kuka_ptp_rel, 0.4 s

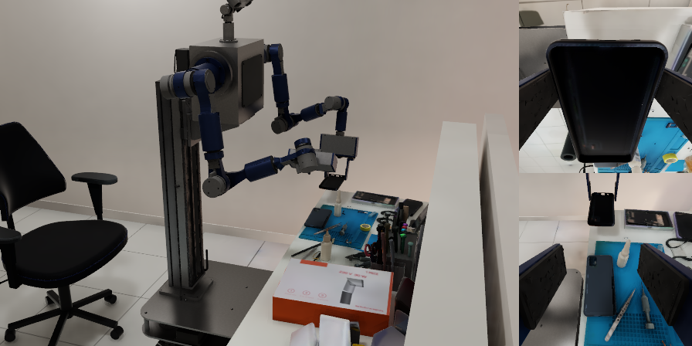R joints -79 81 83 -103 65 96 -67, 419 -63 220, 0 82 -58, 100 1 0, 59. L joints -96 -86 115 -111 -19 110 -121, 420 282 82, -1 -21 -98, 100 -3 0, 79. Torso joints 646. Base. Camera 802 -1847 876, -30 89 -34, 95 32 0

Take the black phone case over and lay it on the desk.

R: GRIP(58.2)
L: PTP_REL {A1 1.52, A2 0.91, A3 -0.74, A4 3.03, A5 0.00, A6 -4.37, A7 2.11}
L: GRIP(67.9)
